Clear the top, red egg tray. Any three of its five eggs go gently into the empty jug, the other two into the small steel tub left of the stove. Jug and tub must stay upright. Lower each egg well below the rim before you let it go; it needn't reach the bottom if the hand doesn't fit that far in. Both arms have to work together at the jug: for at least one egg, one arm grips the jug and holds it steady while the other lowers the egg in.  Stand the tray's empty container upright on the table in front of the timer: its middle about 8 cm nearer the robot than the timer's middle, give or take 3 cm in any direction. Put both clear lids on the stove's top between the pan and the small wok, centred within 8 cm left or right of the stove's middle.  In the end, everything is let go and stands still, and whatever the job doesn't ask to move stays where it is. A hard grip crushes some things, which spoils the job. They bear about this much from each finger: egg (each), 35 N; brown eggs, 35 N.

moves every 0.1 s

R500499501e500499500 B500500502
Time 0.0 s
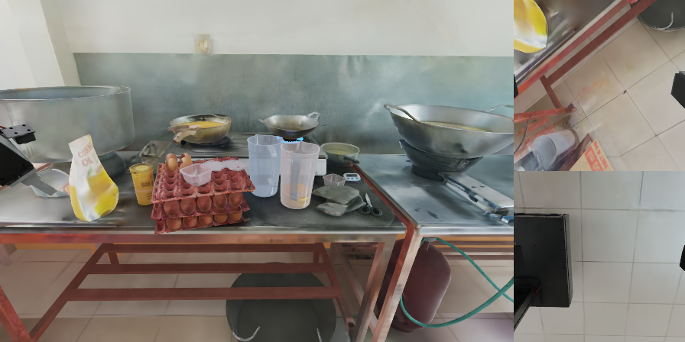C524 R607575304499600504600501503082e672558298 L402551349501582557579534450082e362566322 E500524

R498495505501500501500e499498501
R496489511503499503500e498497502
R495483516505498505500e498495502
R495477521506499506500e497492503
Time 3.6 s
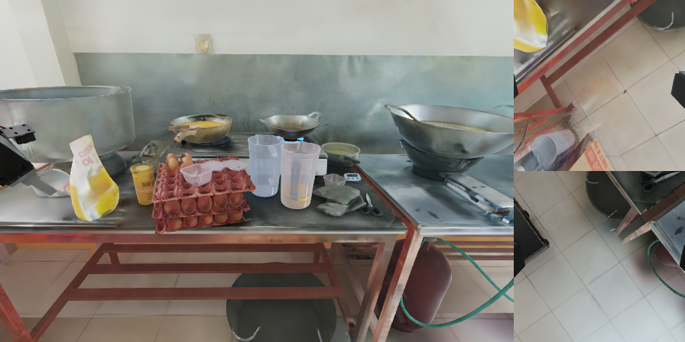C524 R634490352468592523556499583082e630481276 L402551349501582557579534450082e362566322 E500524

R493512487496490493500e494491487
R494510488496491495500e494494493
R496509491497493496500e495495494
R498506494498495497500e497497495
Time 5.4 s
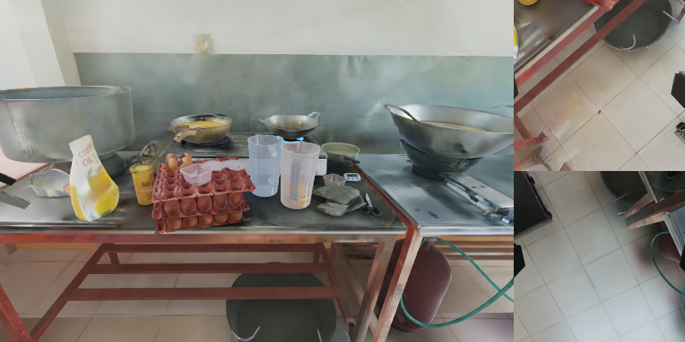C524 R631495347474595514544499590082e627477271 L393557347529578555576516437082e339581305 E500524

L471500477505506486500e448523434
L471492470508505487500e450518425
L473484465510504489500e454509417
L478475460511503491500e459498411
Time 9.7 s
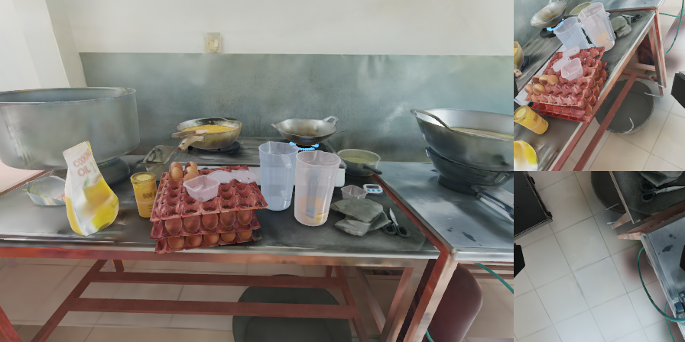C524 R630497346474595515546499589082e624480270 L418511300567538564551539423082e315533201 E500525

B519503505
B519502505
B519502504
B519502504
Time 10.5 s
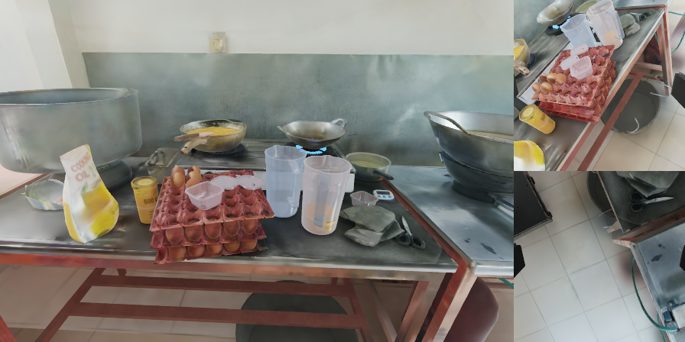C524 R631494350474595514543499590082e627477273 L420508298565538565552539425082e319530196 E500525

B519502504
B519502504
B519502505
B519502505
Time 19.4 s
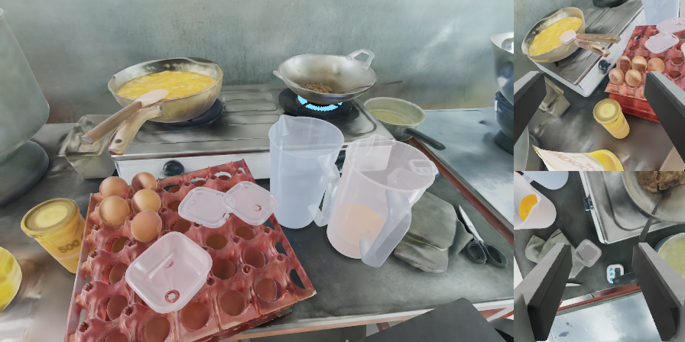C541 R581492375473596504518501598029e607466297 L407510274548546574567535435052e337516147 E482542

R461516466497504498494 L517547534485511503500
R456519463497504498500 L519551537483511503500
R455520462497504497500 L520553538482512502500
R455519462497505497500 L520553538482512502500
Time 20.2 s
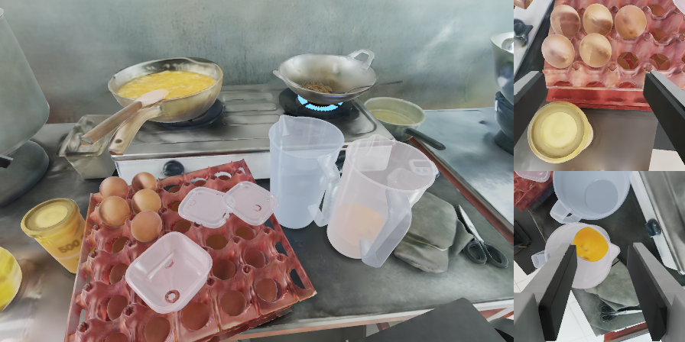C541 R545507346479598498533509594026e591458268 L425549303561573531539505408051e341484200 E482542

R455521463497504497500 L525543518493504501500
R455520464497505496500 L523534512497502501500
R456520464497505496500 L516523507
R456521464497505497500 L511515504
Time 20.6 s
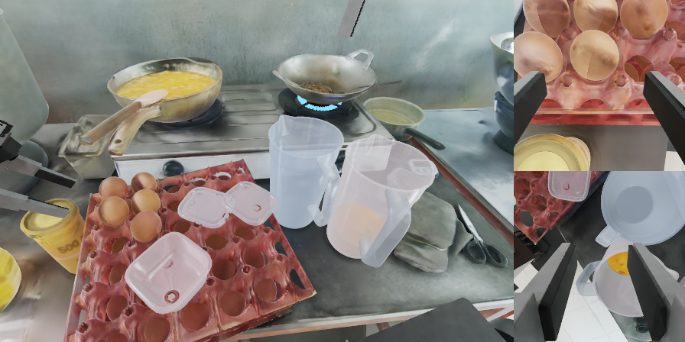C541 R522517328483598494541513590026e577459256 L434564309561576523536500407051e346481217 E482542

R456521464496505497500 L505508501
R455521464496504497500 L501502500
R455521465497504497500e480507490
R456522465497505496500e485506494
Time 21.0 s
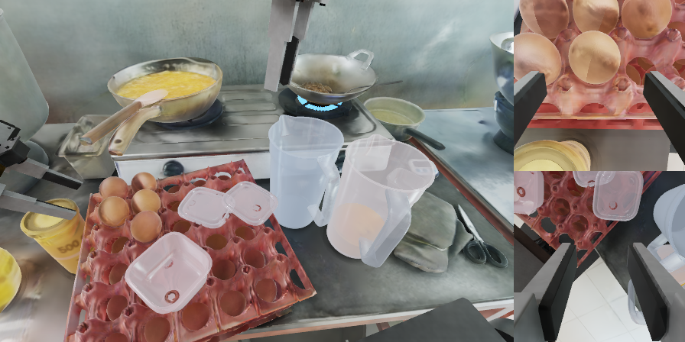C541 R503526312487599490549515586026e565462250 L435565309561576523535500407051e347481218 E482542

R456523464497505497500 Le506495499
R457525464497504497500 Le506495499
R465533470497503497500e488505502
R472540476498502498500e497501508
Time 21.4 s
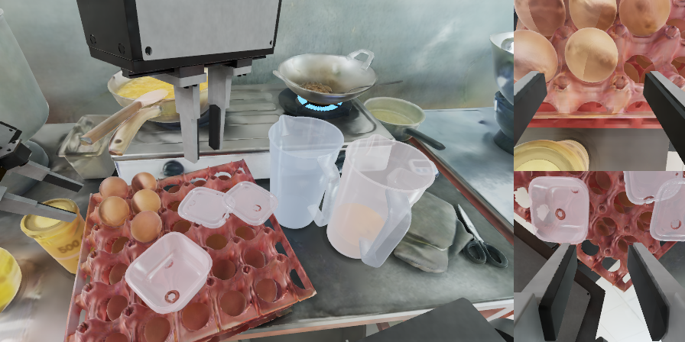C541 R485538299489599487555517582026e558465248 L435566309561576523535500406051e348480218 E482542

R483537482
R492533489
R497524494e507496513
R499517497e513493521
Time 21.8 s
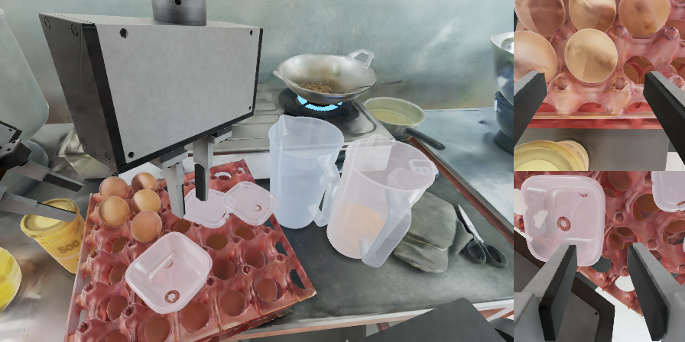C541 R481551295490599486555517582026e558465250 L435566309561576523535500406051e348480218 E482542

R499507497
R500501498 Le505497499
Le504497499
hold
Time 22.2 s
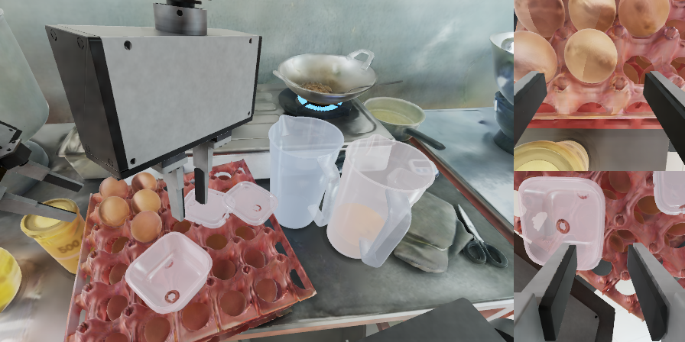C541 R481552295490599486555517582026e559464253 L435566309561576523535500406051e349479218 E482542

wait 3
R499507499500502500500 L505505501
R499514498 L510509503
R500520496500502499500e505498512 L512511505
R499524495500503500500e507497516 L513514505
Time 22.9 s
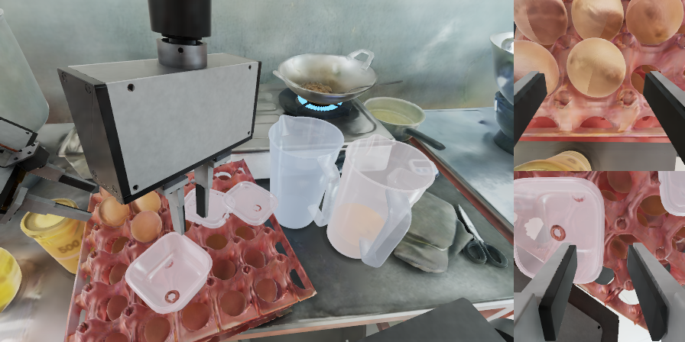C541 R481559294490599487558517580026e560464255 L439569311561576524535501406051e351478222 E482542

R498521495 L511513503
R499518496 L508510502
R499516497e502499515 L502504503
R500516497e504499520 L498500505
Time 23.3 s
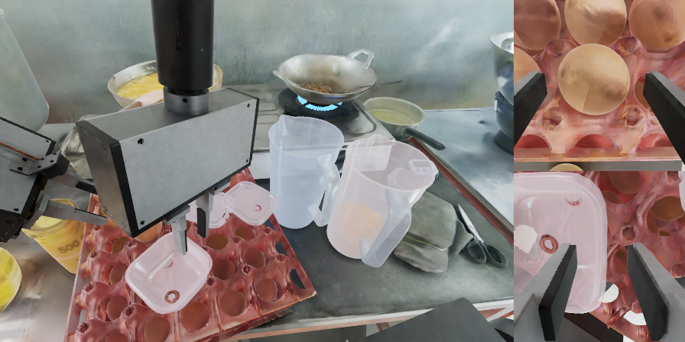C541 R480567292489599487559517579026e561464259 L442572312561576523535500406051e353478226 E482542

R499513496 L498499506
R499511497 L499499505e506497502
R499506499e503500514 L502502502e508496503
Re506499517 L504506500
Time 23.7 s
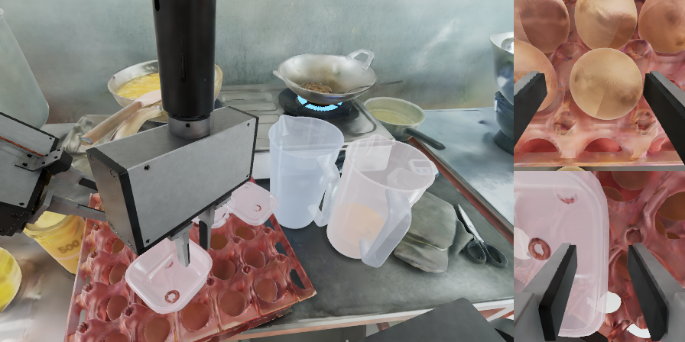C541 R480571291490599486559517579026e561463264 L442573314561576523535500406051e354477227 E482542

L506508499
L507509499
L507509499
Re505500514 L506508499
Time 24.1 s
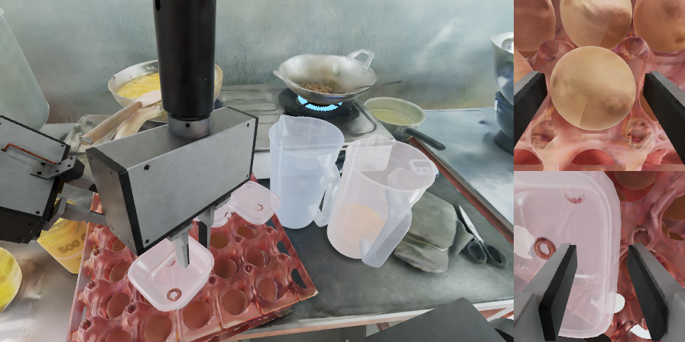C541 R480571291490598486558518579026e562463265 L445576313561576523535501406051e356477229 E482542

Re505500514 L503505499
hold
hold
hold
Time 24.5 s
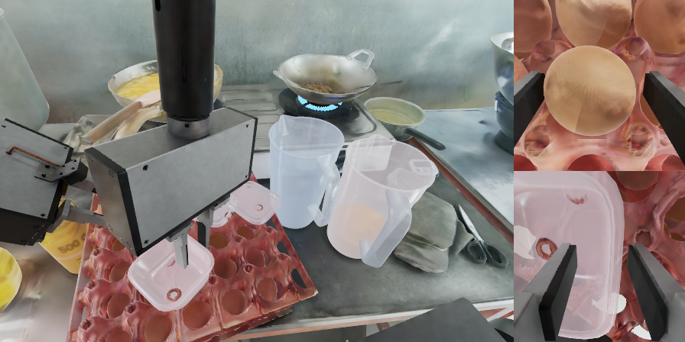C541 R480571291490598486558518579026e563463268 L445577313561576523535501406051e357477230 E482542

hold
hold
hold
hold
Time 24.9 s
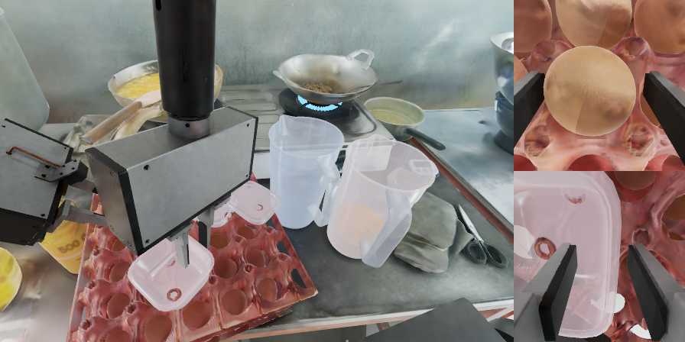C541 R480571291490598486558517579026e563463269 L445577313561576523535501406051e357477230 E482542

hold
R500501500500501500495 L499499501500500500495
R500501500500501500495 L499499501500500500495
R500500500500500499492 L500500501500500500492
R500499500500500500492e504500512 L500500501500500500495
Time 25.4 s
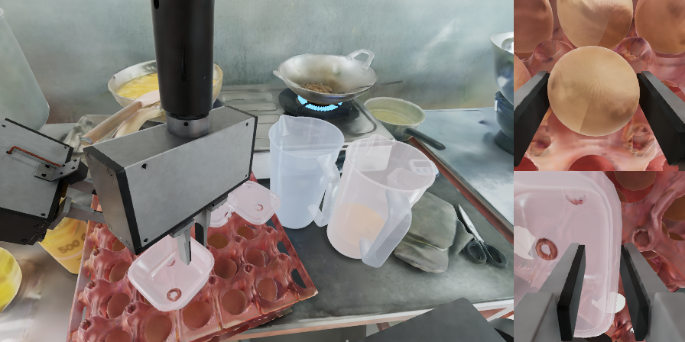C541 R480571291490599486559517579016e563463269 L445577314561576523535500406042e356477230 E482542

R500500501500500500492e506500514 L500500501500500500492
R500500499499500500493 L500500500500500500495
R500500500500500500495 L497494499500500500492
R500500500500500500495 L494487498500500500495
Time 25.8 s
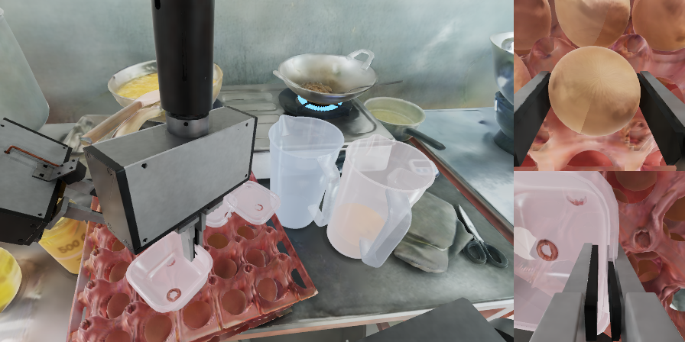C541 R480571291490598486559518579004e565463272 L445576313561576522535500406041e356477228 E482542

R500500500 L488478496500500500495
Re505501513 L483471494500500500495e496495474
R500492500e507500511 L473461494500499500506e493497466
R499484500500500500506 L464455493
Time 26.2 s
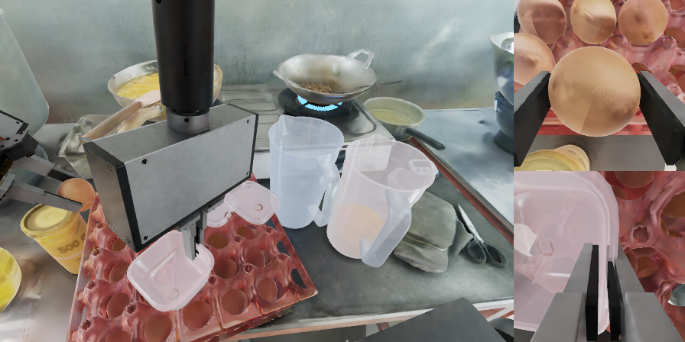C541 R480569291490598485559518579003e566463274 L435562310561577521535499406041e354475220 E482542

R499468501 L463467516502501507500
R500455501 L463481538503503513500
R510449507501502501500 L470496550502503515500
R521448512501505501500 L475505556501503516500
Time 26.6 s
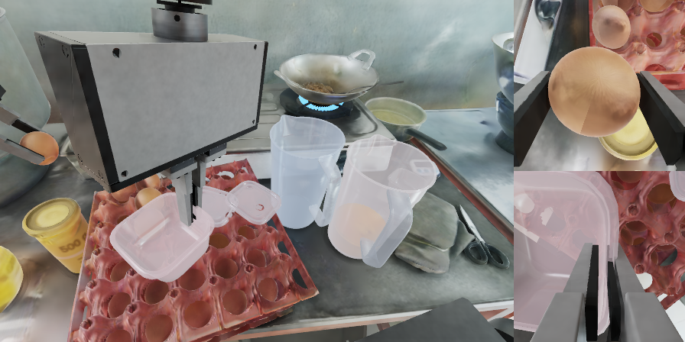C541 R483549292490598486560517578003e573461271 L420554327546586523530509405041e359474226 E482542

R537462520500509501500 L477509557501504517500
R549478526500512500500 L477509557501504517500
R554486527500513500500 L477509557501503517500
R555490527500513501500 L477510558502503517500
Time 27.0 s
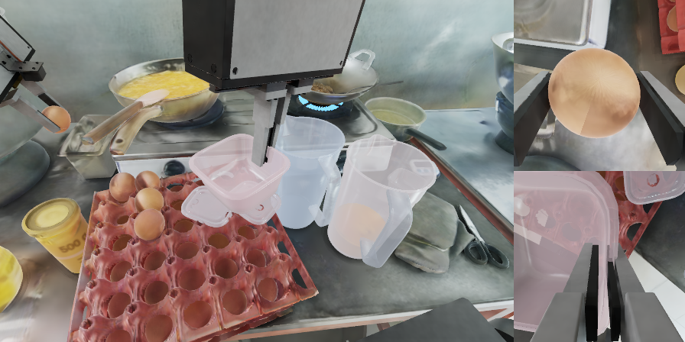C541 R504540303487598488573518566003e590459268 L409557352523595523522518404041e373477248 E482542

R556493527500513501500 L477510557502504518500
R556495527501513500500 L477509556501504517500
R556497527500513500500 L479509554501503516500
R556499527500513500500 L480510552501503515500
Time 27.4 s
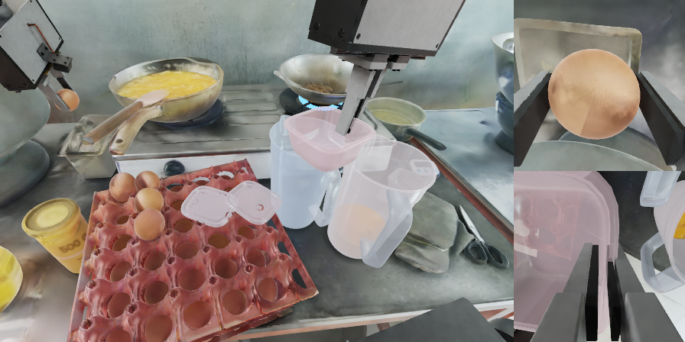C541 R528538314486599491584517551003e609460266 L398560376499597525511525404041e387487268 E482542

R556501527500513500500e536507493 L486517540501502510500
R556502528500513501500 L491524528500501506500
R556503528500513500500 L495520515499501503500
R556503527500513500500 L498517507
